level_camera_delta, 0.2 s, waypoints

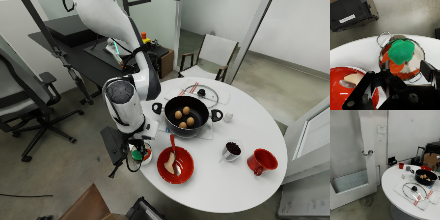R -105 543 249, 0 100 1, -56 -1 83, 56. Camera 631, 1 75 66, 100 -1 0

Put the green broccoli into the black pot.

R501514496498500499499
